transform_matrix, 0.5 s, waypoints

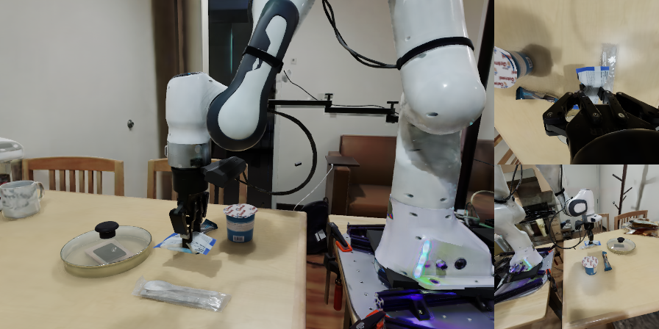R 467 39 90, 1 -1 -100, 12 99 -1, 37. Camera 257 614 399, 15 -96 -23, -99 -16 2
matrix: -0.993 0.121 0.011 0.467 0.121 0.993 -0.015 0.039 -0.012 -0.013 -1.000 0.090; gripper: 0.037

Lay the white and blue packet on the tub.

matrix: -0.994 0.109 0.001 0.450 0.109 0.994 -0.006 0.008 -0.001 -0.006 -1.000 0.129; gripper: 0.000
